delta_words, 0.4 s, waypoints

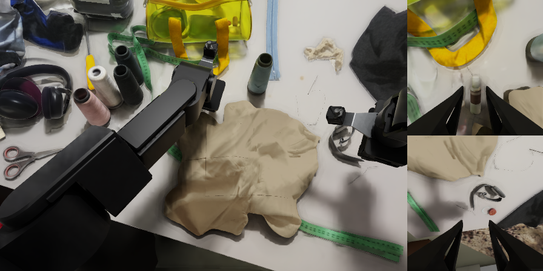R 319 529 182, 14 99 6, 36 -11 93, 49. L -11 612 335, 8 95 30, 95 2 -30, 42. Camera 632, -1 93 36, 100 1 0

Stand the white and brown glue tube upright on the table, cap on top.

R down 1 near 1 tipaway 0 open 2 L right 1 down 4 near 1 tipnear 1 tipright 1 open 1
